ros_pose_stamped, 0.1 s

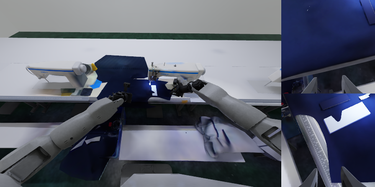R 660 -198 133, 31 63 -71, 90 -44 0, 28. L 609 158 145, 64 -17 -75, -26 -97 0, 28. Base. Camera 158 60 780, 60 0 -80, 0 -100 0
right_pose: {position: {x: 0.6600, y: -0.1981, z: 0.1328}, orientation: {x: -0.786, y: -0.489, z: -0.321, w: 0.199}}
right_gripper: {position: 0.0280}
left_pose: {position: {x: 0.6091, y: 0.1579, z: 0.1452}, orientation: {x: 0.927, y: -0.121, z: 0.352, w: 0.047}}
left_gripper: {position: 0.0282}
base: {forward: 0.0000, left: 0.0000, turn_left: 0.000}

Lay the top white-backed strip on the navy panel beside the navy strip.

right_pose: {position: {x: 0.6587, y: -0.2035, z: 0.1399}, orientation: {x: -0.790, y: -0.481, z: -0.326, w: 0.197}}
right_gripper: {position: 0.0283}
left_pose: {position: {x: 0.6092, y: 0.1580, z: 0.1453}, orientation: {x: 0.927, y: -0.122, z: 0.352, w: 0.047}}
left_gripper: {position: 0.0291}
